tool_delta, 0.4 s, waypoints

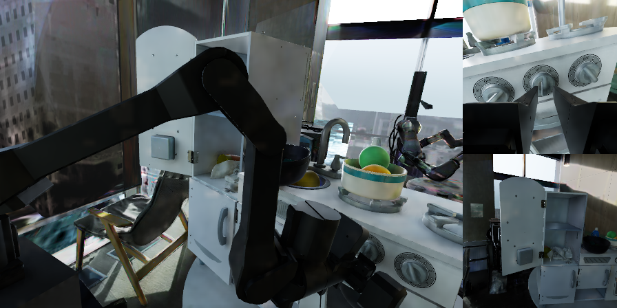R 250 270 402, 82 14 56, 53 18 -83, 20. Camera 674, 1 24 97, 100 -6 0

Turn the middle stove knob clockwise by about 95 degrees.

R499500507500498500501
